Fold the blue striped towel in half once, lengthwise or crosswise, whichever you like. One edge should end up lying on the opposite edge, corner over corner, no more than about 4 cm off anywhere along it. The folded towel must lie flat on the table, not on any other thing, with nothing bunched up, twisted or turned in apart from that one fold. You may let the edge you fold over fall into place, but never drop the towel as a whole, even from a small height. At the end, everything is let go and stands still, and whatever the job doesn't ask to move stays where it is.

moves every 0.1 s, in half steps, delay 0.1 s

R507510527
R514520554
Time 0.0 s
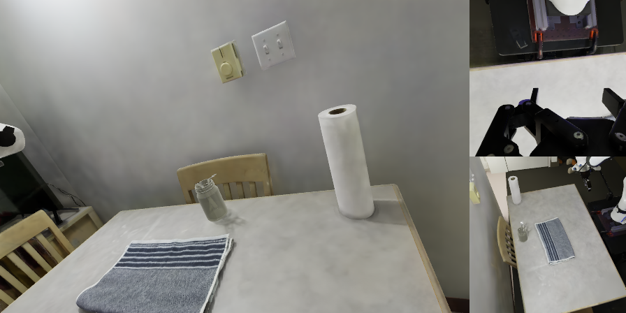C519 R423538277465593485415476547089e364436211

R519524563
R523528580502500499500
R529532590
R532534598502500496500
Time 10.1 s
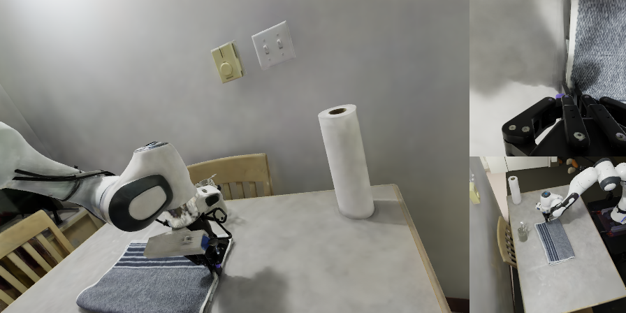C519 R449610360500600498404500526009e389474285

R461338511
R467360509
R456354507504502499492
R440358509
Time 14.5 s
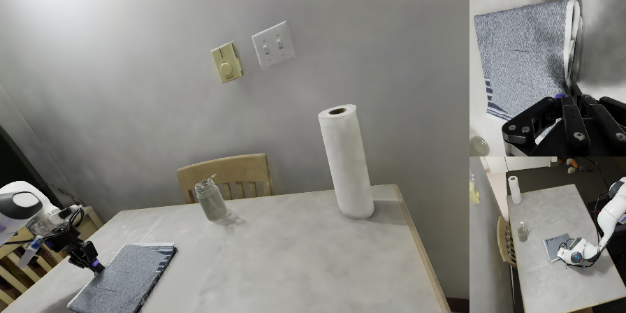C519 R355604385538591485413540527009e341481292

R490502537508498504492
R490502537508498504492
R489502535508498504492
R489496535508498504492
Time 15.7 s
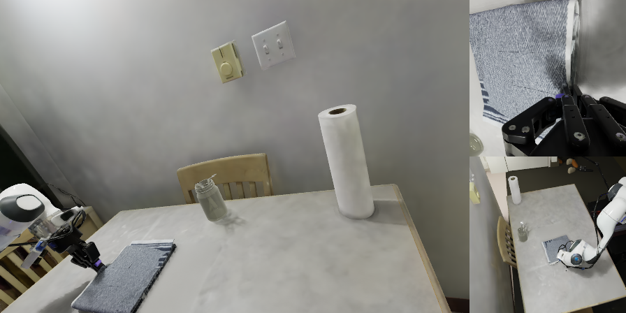C519 R353605389537592489412538528009e341484294

R505498504
R504500499
hold
hold
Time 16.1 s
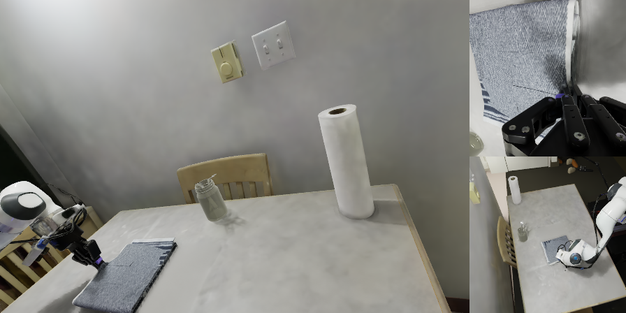C519 R353605390536593489412538528009e342484294

hold
hold
hold
hold
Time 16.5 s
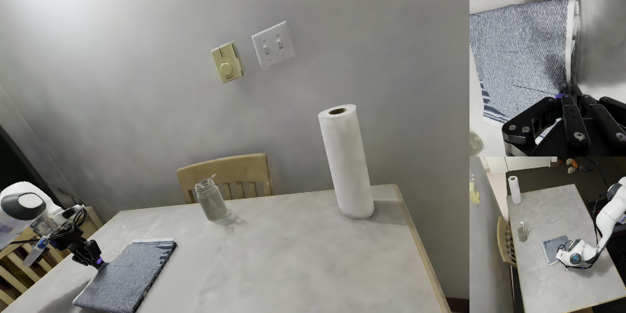C519 R353605390536593489412538527009e342484294

hold
hold
hold
R500500497500502500537
R500500497500502500537
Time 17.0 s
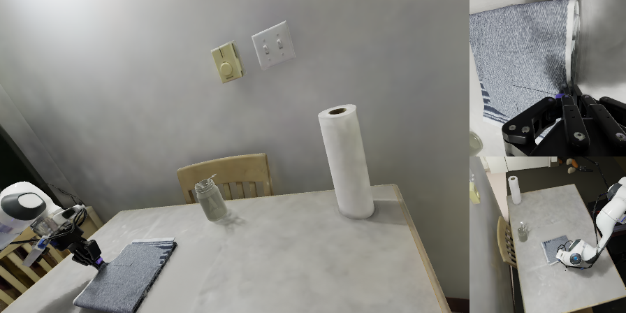C519 R353605390536593489412538527010e342484294

R500500497500502500535
R500500497500502500526
R499500498500502500516
R500500497500502500507
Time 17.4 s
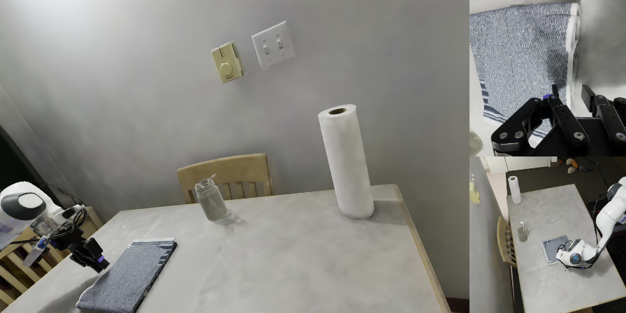C519 R353605390536593489412538527046e342484294

hold
hold
hold
hold
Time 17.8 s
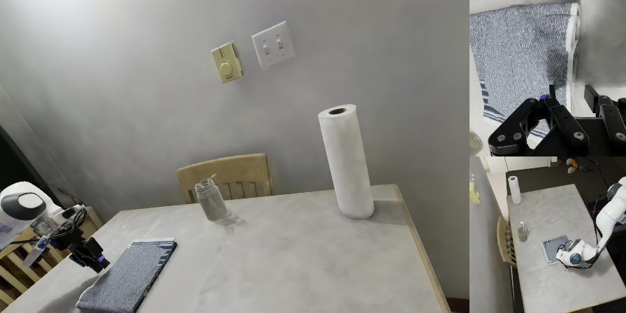C519 R353605390536593489412538527046e342484294

hold
hold
hold
R488470501502500506500
R479440505503500510500
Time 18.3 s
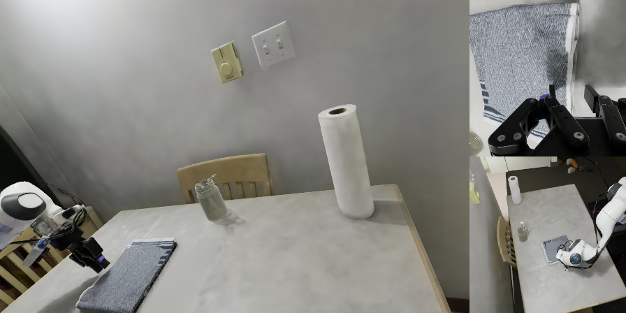C519 R353605390536593489412538528046e342483293

R470402507505500521500
R462374505508500531500
R466360497506498533500
R473360490504496529500
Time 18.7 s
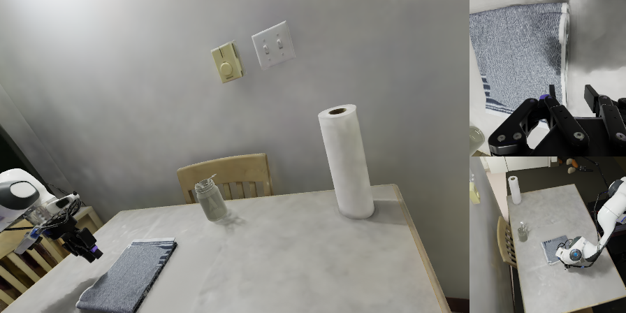C519 R349589394525597494409526531046e344476290

R483402483500494520500
R485444479498494514500
R488482479496494508500
R490500483496494505500
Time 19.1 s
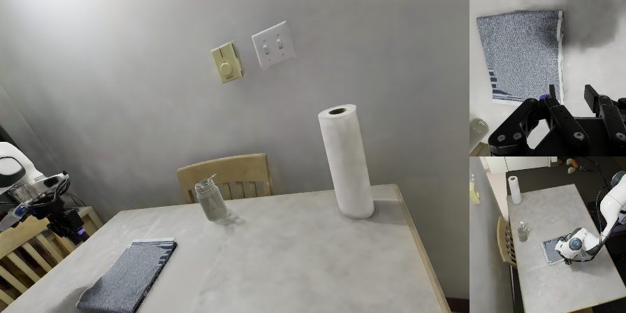C519 R348579394520598495407521531046e347469286

R492504486496496505500
R493500490499496506500
R495496494
R498492497
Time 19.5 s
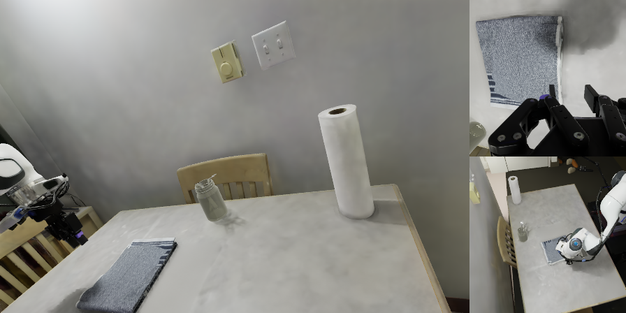C519 R347580392519598493407520530046e347469286

R500492500
R498494501
hold
R500504503
